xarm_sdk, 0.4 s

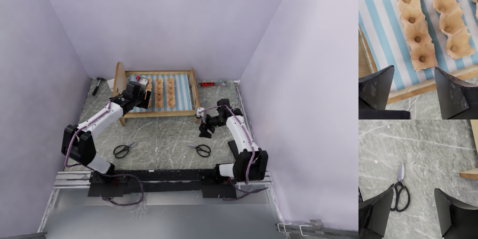R 231 -194 150, 11 69 -71, 98 -18 -2, 66. L 395 151 181, 75 -17 -63, -26 -96 -6, 66. Camera -193 -20 974, 51 -5 -86, 0 -100 6
right.set_servo_cartesian([230.9, -193.7, 150.5, -178.6, -44.4, 78.8])
right.set_gripper_position(647)
left.set_servo_cartesian([394.9, 150.5, 180.8, -174.7, -50.4, -19.4])
left.set_gripper_position(646)

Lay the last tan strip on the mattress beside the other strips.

right.set_servo_cartesian([231.2, -193.5, 150.6, -178.7, -44.4, 78.8])
right.set_gripper_position(646)
left.set_servo_cartesian([337.3, 155.3, 177.1, -175.1, -48.7, -37.0])
left.set_gripper_position(645)
